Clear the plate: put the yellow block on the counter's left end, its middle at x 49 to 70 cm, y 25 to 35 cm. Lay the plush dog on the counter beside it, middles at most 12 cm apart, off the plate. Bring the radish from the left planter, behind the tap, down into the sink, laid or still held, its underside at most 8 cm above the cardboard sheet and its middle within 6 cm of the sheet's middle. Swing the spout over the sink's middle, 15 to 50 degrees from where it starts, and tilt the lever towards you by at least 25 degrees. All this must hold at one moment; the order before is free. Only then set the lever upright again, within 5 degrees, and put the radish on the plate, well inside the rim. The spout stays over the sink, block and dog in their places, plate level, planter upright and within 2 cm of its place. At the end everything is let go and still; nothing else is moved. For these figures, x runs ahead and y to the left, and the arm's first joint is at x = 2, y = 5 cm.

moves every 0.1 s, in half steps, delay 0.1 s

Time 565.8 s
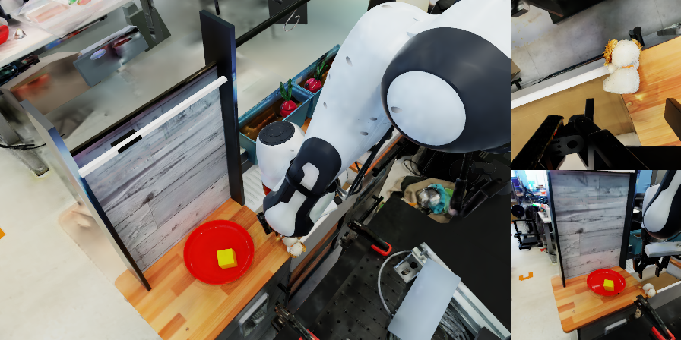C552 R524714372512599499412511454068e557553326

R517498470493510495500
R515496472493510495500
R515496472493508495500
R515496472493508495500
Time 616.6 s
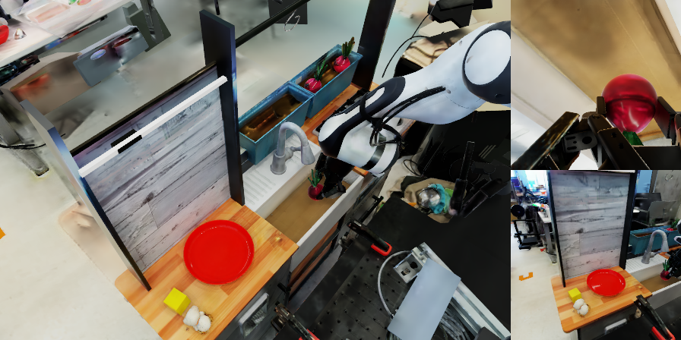C552 R548734414463593495523504403049e601582357

R502496504
R502494500
R502494498
R502494496
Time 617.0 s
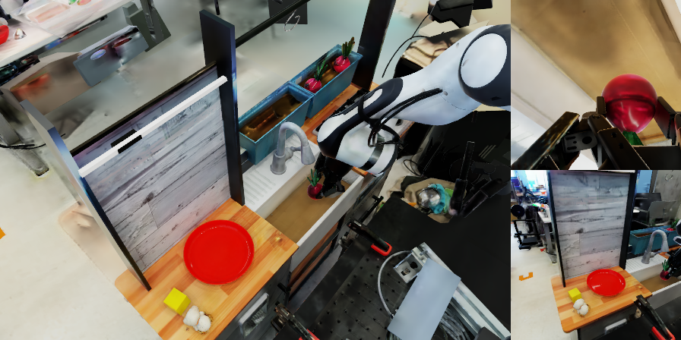C552 R548735415463593496523505403049e601583357

R502494496
R502494496
R502494496
R502494496
R502494496
R502494496
R502494496
R501494494
R501496494
R501496494
R499498494
R500498496
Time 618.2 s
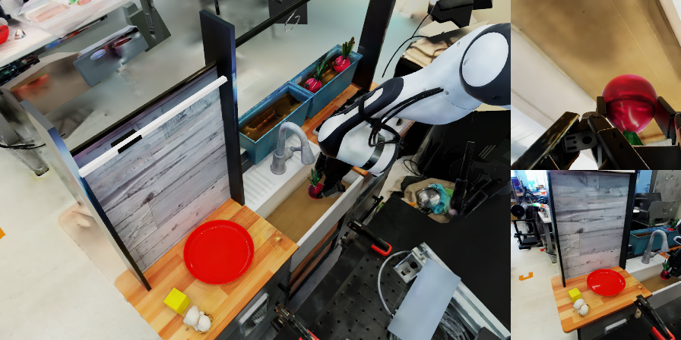C552 R549734415463593495523504403049e601583357

hold
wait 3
R501482510506490501490
R502464520512478503490
R503444530519466504490
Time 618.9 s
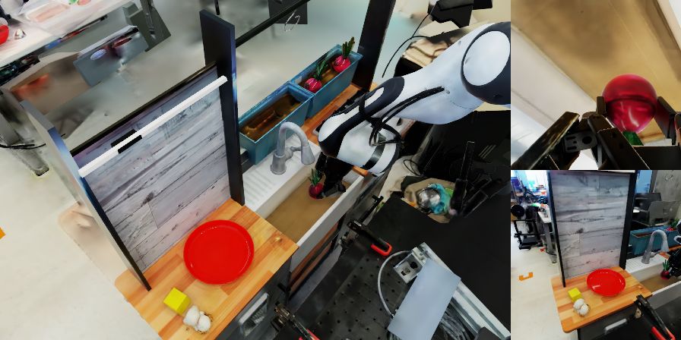C552 R549733415463593496524505403049e601582357

R506434536522458504490
R502430536524454504490
R498432534524452502490
R489440531524454502490
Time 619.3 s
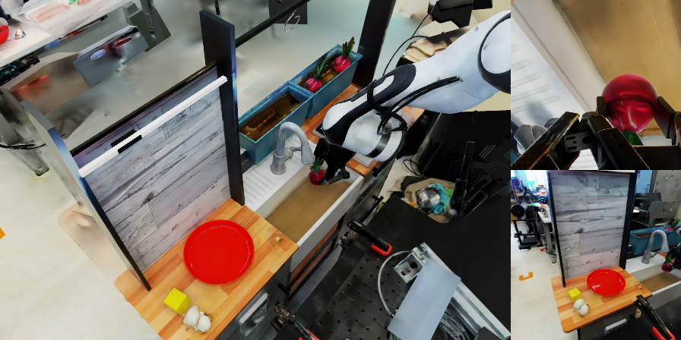C552 R548724422462592500540516410049e604577356

R483446530522456502490
R488466517516466500490
R495484507510478499490
R500498500504486500490
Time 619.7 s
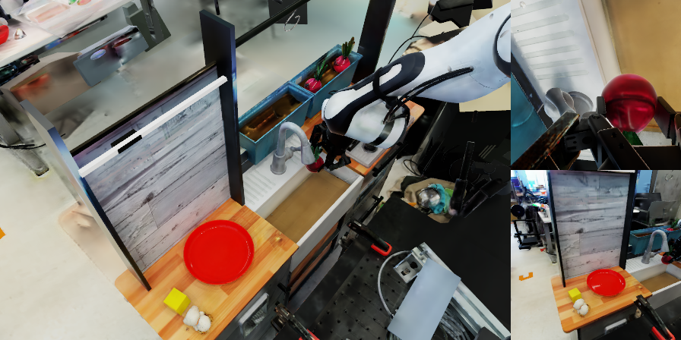C552 R546716427460592503554526420049e606573354

R502502498502490500490
R502504498502490500490
R502502500502492500490
R502502500502494500490
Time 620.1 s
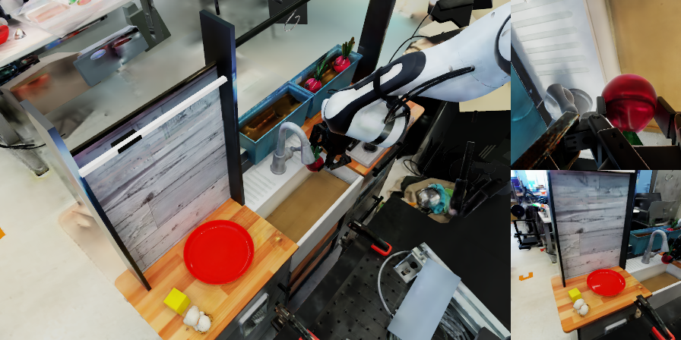C552 R546715426461592502557526422049e606573354

hold
hold
R498504500
R498504502
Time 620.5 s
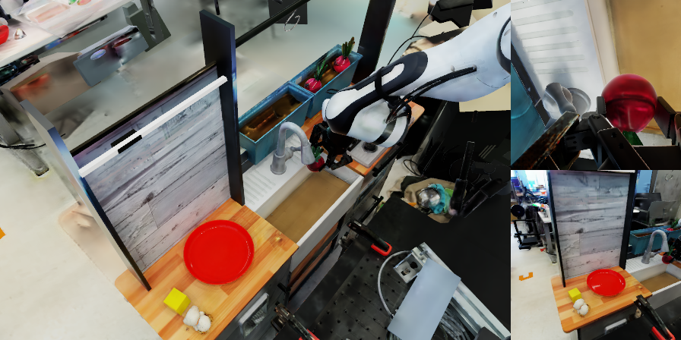C552 R547715426461592502558527423049e607573354

R498504502
R498504502
R498504502
R498504502
R498504502
hold
R498502504
R498500504
R499500506
R499500506
R499500506
R498500504
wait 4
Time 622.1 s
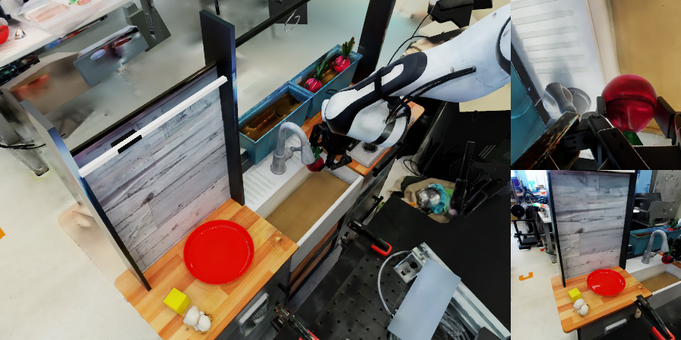C552 R546716426461592502558527423049e607573354

R491494511
R480488520
R473482527
R468484525
R472488519
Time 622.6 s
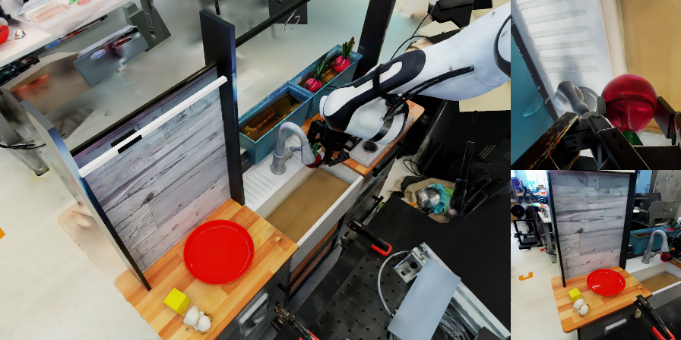C552 R544714429460591503558528424049e606574355

R476492517
R481496514
R485498514
R491500509
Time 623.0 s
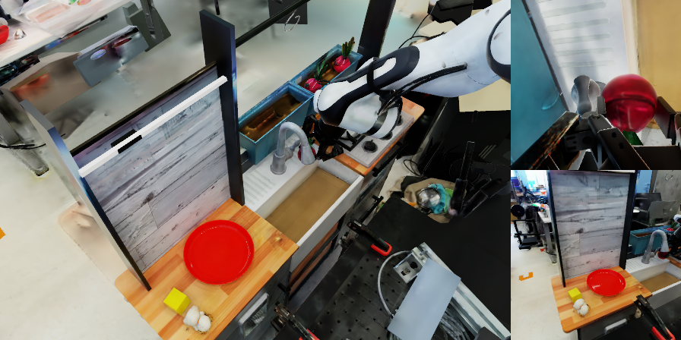C552 R540712432459591503558529424049e604574355

R491500509496502496490
R491500509496502496490
R489500511496502496490
R489500511496502496490
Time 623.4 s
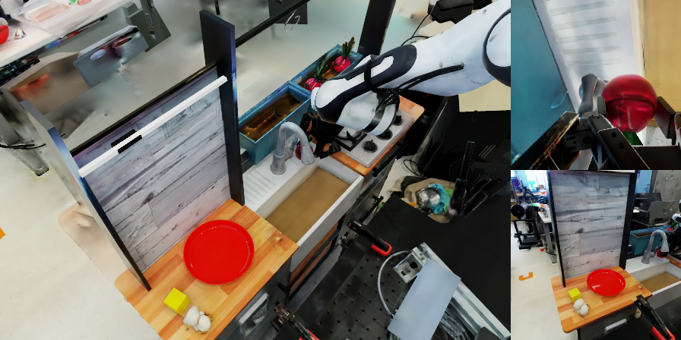C552 R538711434459591503558529424049e603575355

R493502507497502494490
R496504502497502494490
R500504500497502494490
R502504500497502494490
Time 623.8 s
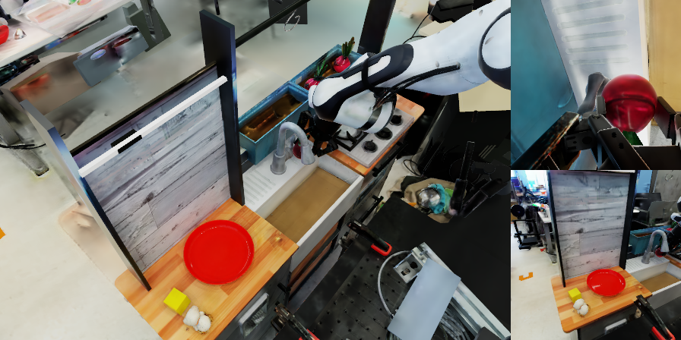C552 R537711435459591503558529424049e602576355

R504504500497502494490
R504504500497502494490
hold
hold
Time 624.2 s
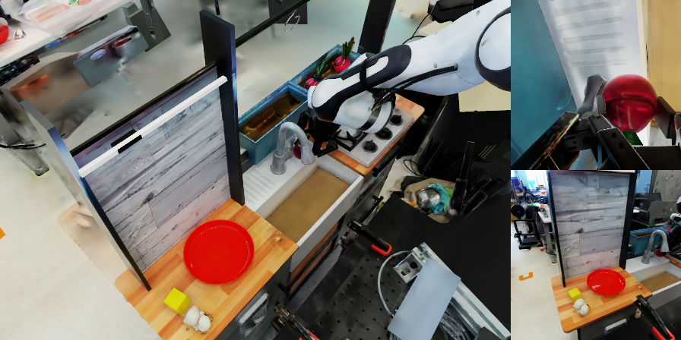C552 R537712435460592503558528423049e601576355

hold
R502496500
R504496500
R504496498
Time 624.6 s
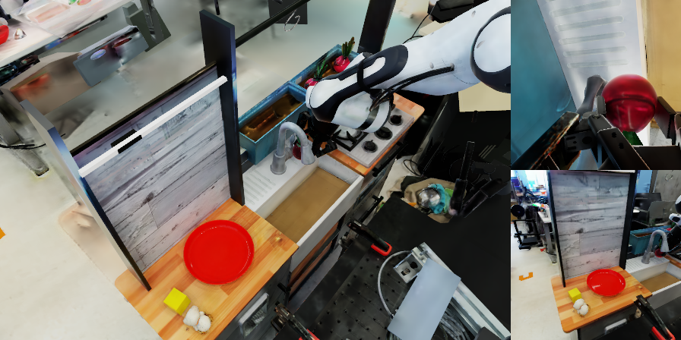C552 R537712435461592502558527423049e600576355

R502496498
R502496496
R502496496
R502496496
R502496496
R502496496
R502498496
R502498496
R502500496
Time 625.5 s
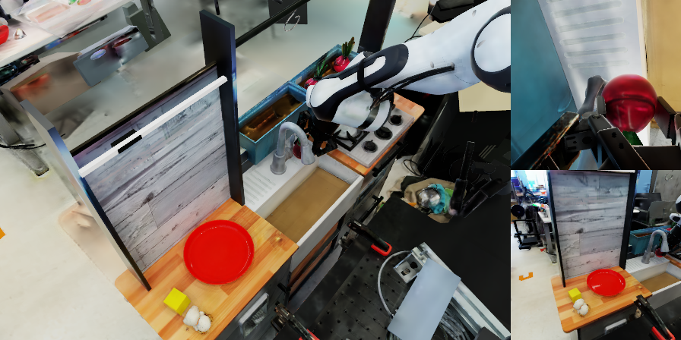C552 R537711435461592502558527423049e600576355

R502500496
R502500496
hold
hold
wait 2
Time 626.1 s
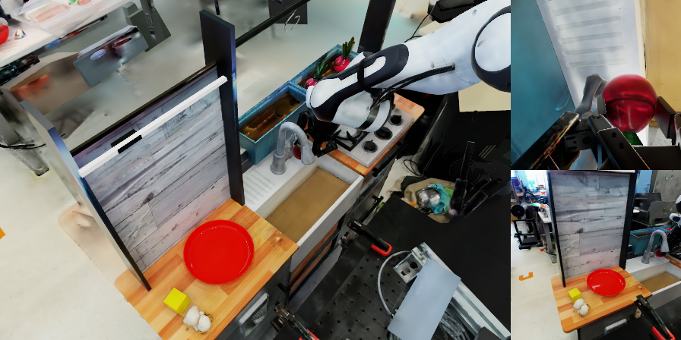C552 R537711435461592502558526423049e600575355

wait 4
R515496486500504500490
R531492473498506498490
R563484447498512496490
R585474429497518492490
R597466410497522490490
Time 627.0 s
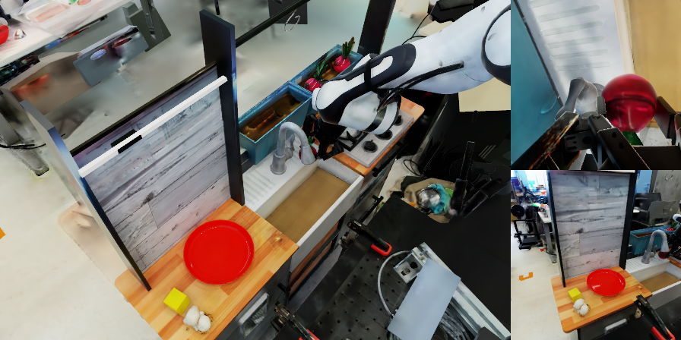C552 R543711431463593501557524421049e603572354

R602460395497526490490
R577458388497528490490
R550458382495530490490
R500458379495530490490
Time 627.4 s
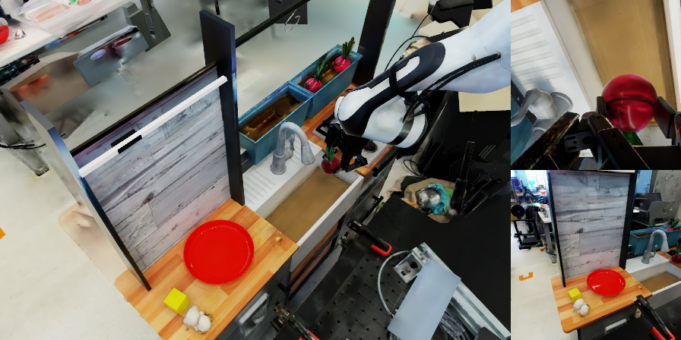C552 R557708417467594503548519414049e608560349

R460460382495532492490
R420462386495532492490
R394466392495532494490
R380472404496532496490
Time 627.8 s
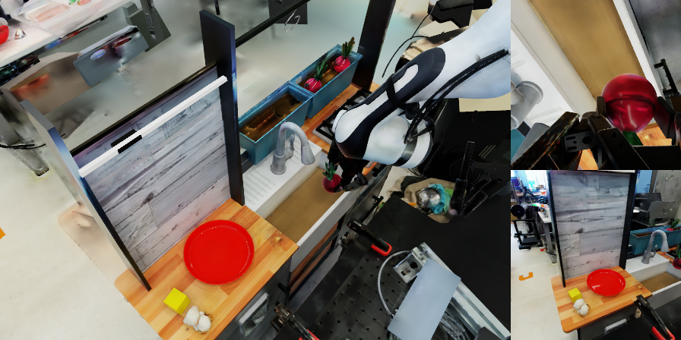C552 R552704398471596502535513407049e602550342

R376480412496534498490
R374488425496534500490
R371496435496532502490
R364504446496532504490
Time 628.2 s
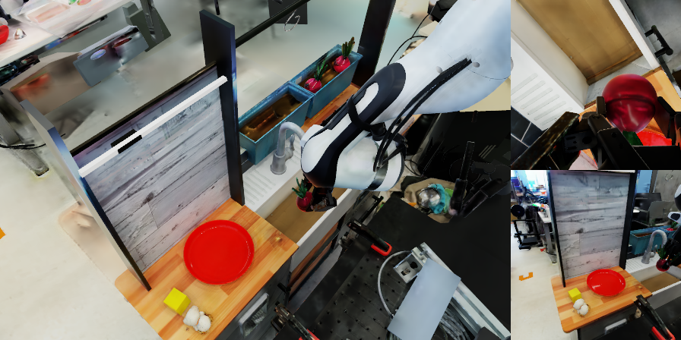C552 R533702382472596502520508402049e588546337

R360512452497532506490
R355518457495532509490
R347526461495532511490
R346534468495532511490
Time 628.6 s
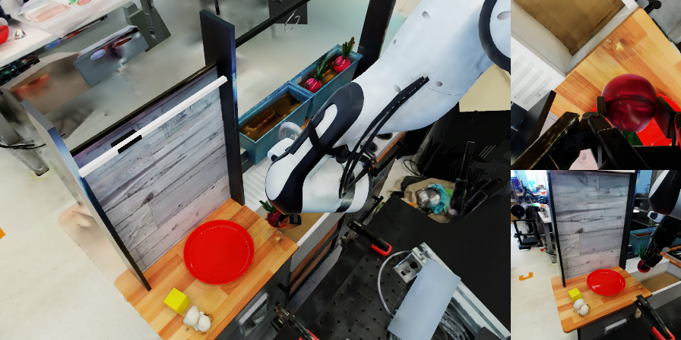C552 R514701371471596502506504400049e576547334

R344542468495530511490
R363556478497526508490
R382568486499522506490
R405582500501518506490
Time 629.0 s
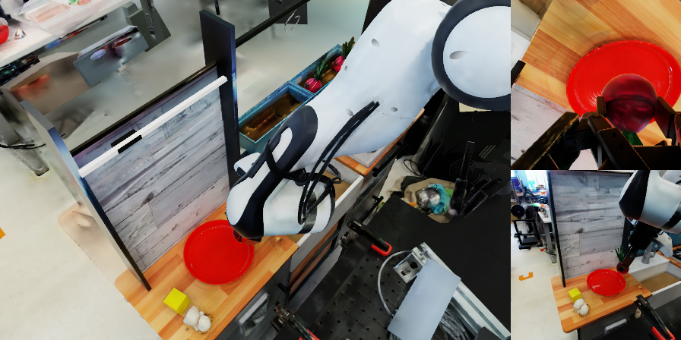C552 R494704363467594502494500400049e564553332

R420592506500514504490
R437592515502512504490
R450586517502510504490
R458574518504508504490
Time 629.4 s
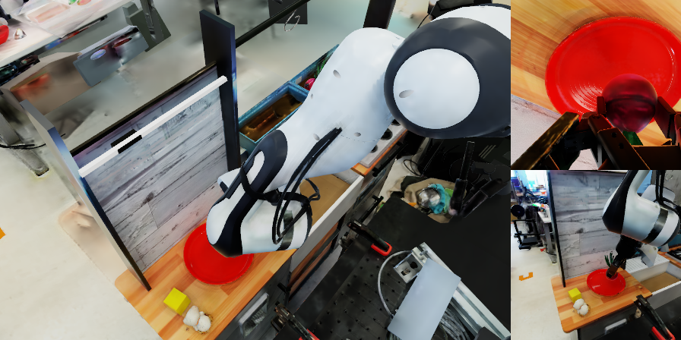C552 R485713360466594502489498401049e557562332

R464562520504506502490
R470544519504504502490
R474530517504504502490
R475522515504504502490
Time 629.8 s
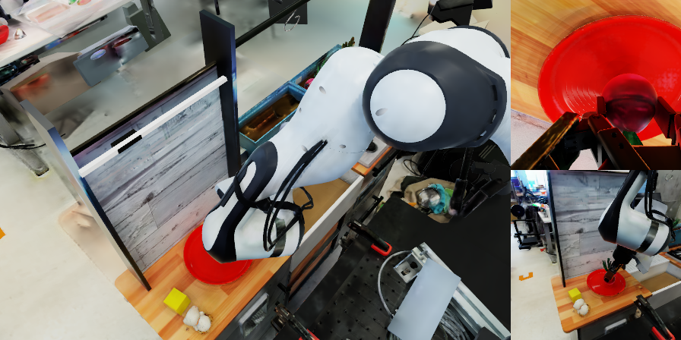C552 R483720361466594502487498401049e554568334

R479518514504504502490
R481518512
R481518510
R485518510
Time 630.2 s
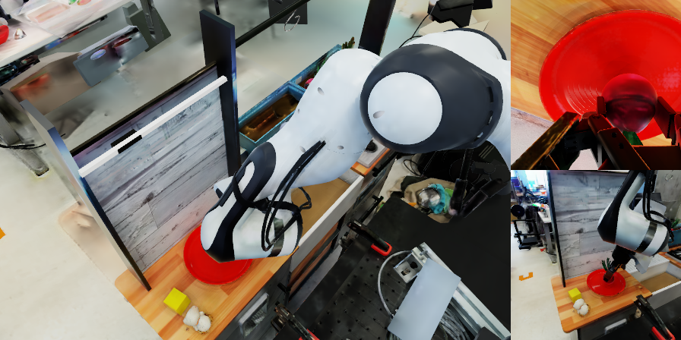C552 R482720361466594503487498401049e554569334

R489514507
R494510505
R498504504
R500498502
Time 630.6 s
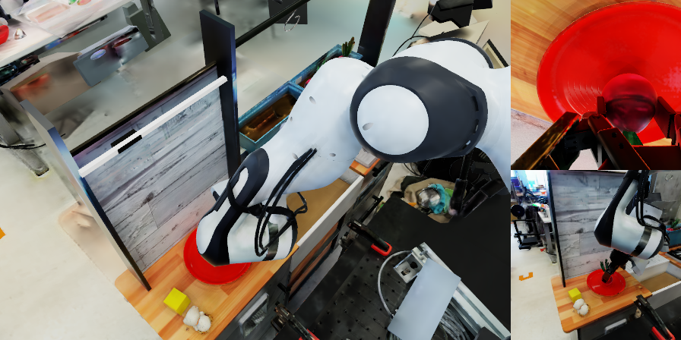C552 R480723362465594504486499401049e552572334

R502496502
R502494500
R502496498
R504496498
R504496498
R504496498
R504496498
R504496498
R504496498
R504496498
R504496498
R504496498
R504496498
R504496498
R502496498
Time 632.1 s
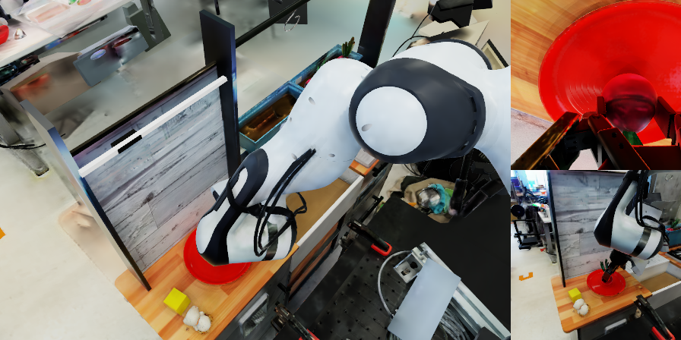C552 R480723363465594505485500401049e552572334

hold
hold
hold
hold
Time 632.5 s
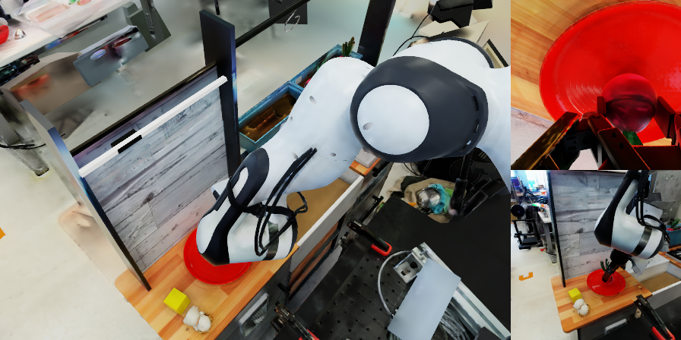C552 R480722362465594505485500401049e552572334

hold
R500500498500498500525
R500500498500498500525
R500500498500498500525
R498500500500498500518
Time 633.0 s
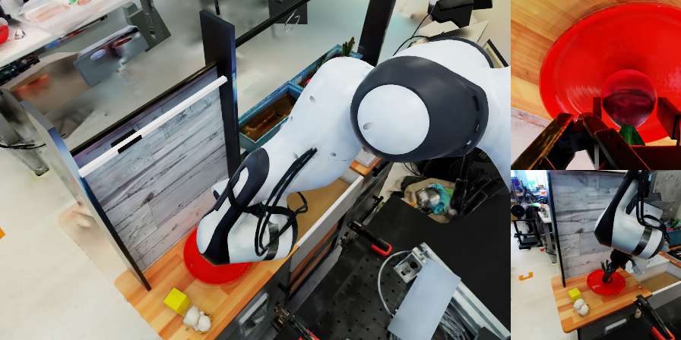C552 R480722362466594505486500401061e552571334

R498500500500498500509
hold
hold
hold
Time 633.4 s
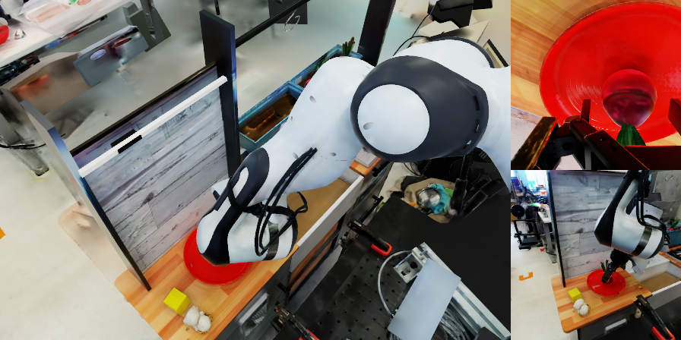C552 R480722362466594505486500401074e552571334

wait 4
R506482497
R514462499
R528430495500500500506
R539402492500500500506
R549384489498500500509
R555376486
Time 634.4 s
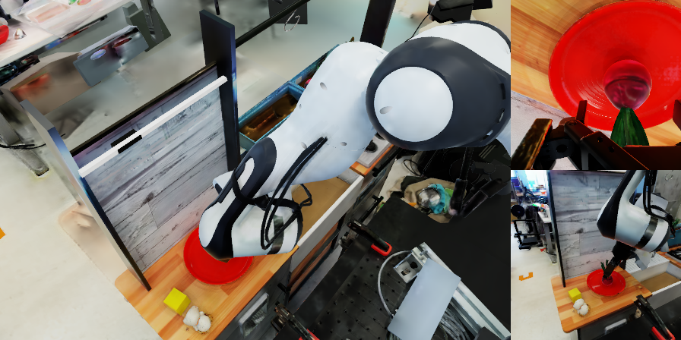C552 R482714363465593505487501401081e555564332

R553388485498502498507
R549404485
R535438484
R523466486498506498500
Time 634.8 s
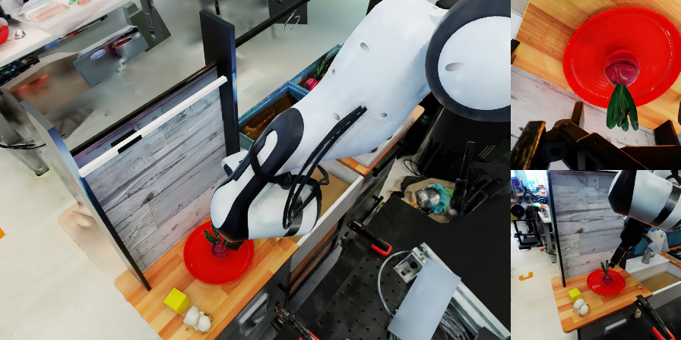C552 R488698363465593505489501401087e562550328

R513486489498506498500
R505496491498506500500
R500498496
R496498500
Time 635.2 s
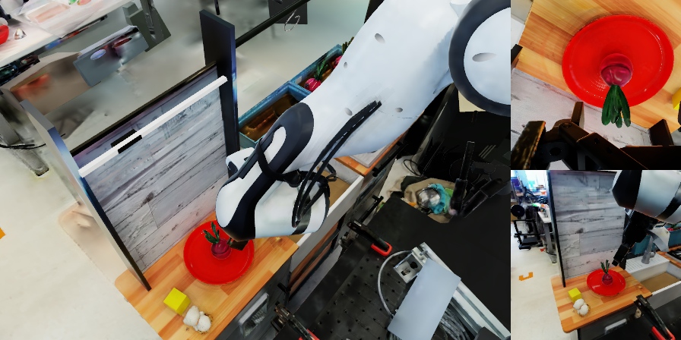C552 R490696361466594504488500401087e564546326

R496496504
R497496506
R499498506
R498498504
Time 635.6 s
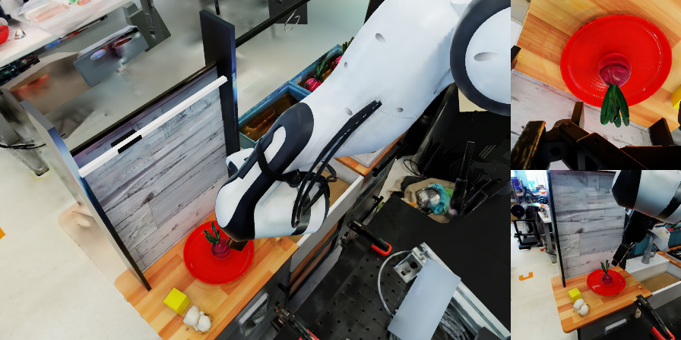C552 R490695360465594504486499401087e564546326

hold
hold
hold
hold
hold
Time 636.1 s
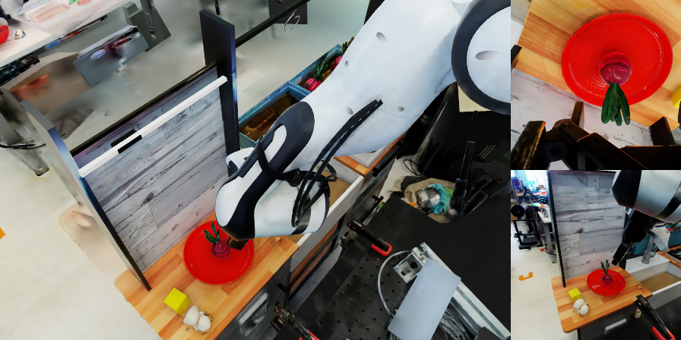C552 R490695361465594504486499401087e565546326

hold
hold
hold
hold
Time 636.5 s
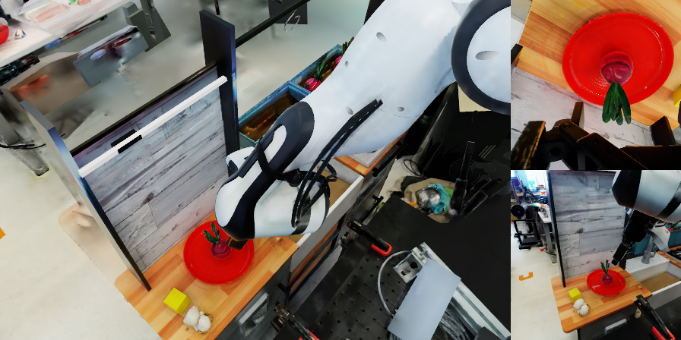C552 R490695361465594505486500401087e565546326

hold
hold
hold
hold
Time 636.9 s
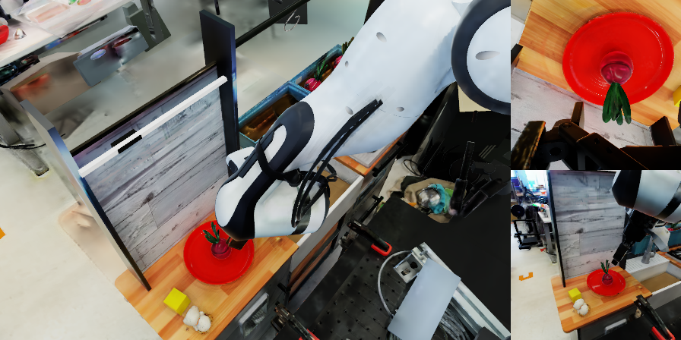C552 R490695361465594505486500401087e565546326

done
